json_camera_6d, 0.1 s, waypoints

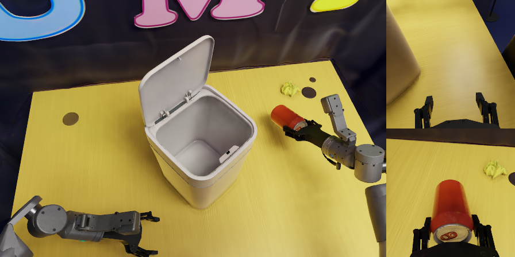R 321 -9 900, -37 -37 85, 91 -30 27, 64. L -98 271 725, 79 31 53, 0 86 -51, 72. Camera 891, 0 -51 -86
{"right": {"position": [0.321, -0.009, 0.900], "rotation": [-0.161, -0.879, -0.448, 0.915, -0.303, 0.267], "gripper": 0.064}, "left": {"position": [-0.098, 0.271, 0.725], "rotation": [0.611, -0.400, -0.683, -0.001, 0.863, -0.506], "gripper": 0.072}}

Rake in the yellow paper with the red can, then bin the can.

{"right": {"position": [0.321, -0.013, 0.901], "rotation": [-0.169, -0.877, -0.450, 0.910, -0.314, 0.271], "gripper": 0.057}, "left": {"position": [-0.098, 0.271, 0.725], "rotation": [0.615, -0.406, -0.676, 0.010, 0.861, -0.508], "gripper": 0.072}}
